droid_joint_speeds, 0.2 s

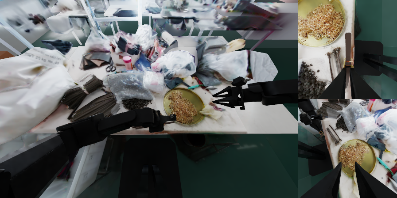R joints -37 83 61 -104 -56 44 15, 422 -310 281, 24 66 -71, 94 -34 0, 34. L joints 24 -22 -71 112 31 -13 -71, 327 -48 149, 3 -46 -89, -100 -6 -1, 8. Torso joints 20. Base. Camera 216 24 639, 49 -1 -87, 0 -100 1

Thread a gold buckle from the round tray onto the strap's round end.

[0.00, 0.00, 0.00, 0.00, 0.00, 0.00, 0.00, 0.66, 0.04, 0.37, -0.19, -0.40, -0.15, 0.08, -0.28, 1.00, 0.000, 0.000, 0.000, 0.00]
